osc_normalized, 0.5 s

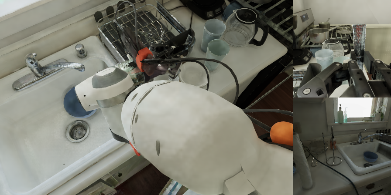R 291 -380 283, -31 -95 -8, -95 31 -1, 16. Camera 106 34 816, 28 -36 -89, -78 -63 0

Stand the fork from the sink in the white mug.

[0.035, 0.082, -0.329, 0.045, -0.015, -0.006, 1.00]
